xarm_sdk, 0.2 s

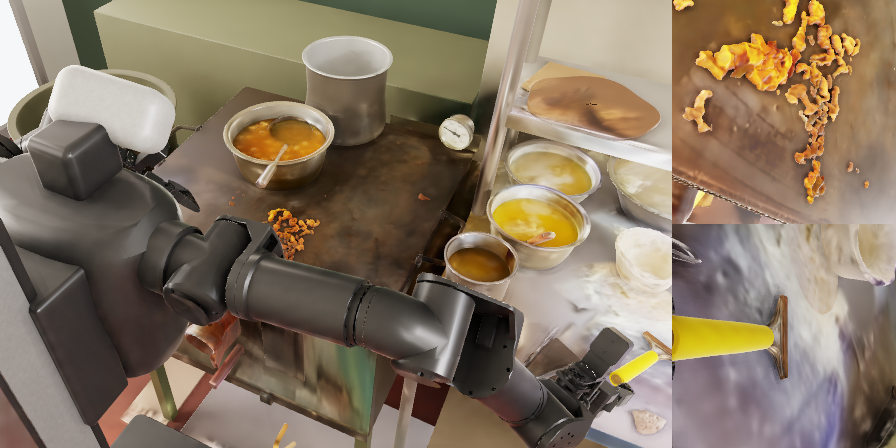R 361 -821 37, 74 -42 -52, -49 -87 0, 29. L 334 77 73, 33 -62 -71, -89 -46 0, 92. Camera -446 -608 1006, 67 30 -68, 43 -90 2
right.set_servo_cartesian([360.9, -821.1, 36.7, 179.7, -58.6, -29.4])
right.set_gripper_position(265)
left.set_servo_cartesian([333.7, 76.8, 73.0, -179.9, -44.8, -62.5])
left.set_gripper_position(850)

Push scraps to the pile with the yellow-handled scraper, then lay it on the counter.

right.set_servo_cartesian([354.3, -818.7, 15.6, 179.5, -57.6, -29.2])
right.set_gripper_position(209)
left.set_servo_cartesian([333.8, 76.7, 73.1, -179.9, -44.9, -62.5])
left.set_gripper_position(849)
